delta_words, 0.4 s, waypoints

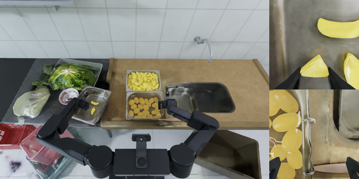R 272 1066 553, 1 95 31, 100 -1 0, 100. L -410 1123 574, 9 97 23, 95 -1 -32, 41. Camera 1352, 1 83 56, 100 -1 0

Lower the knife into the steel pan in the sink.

R right 0 tipaway 0 close 1 L right 5 down 8 away 1 tipaway 0 open 18
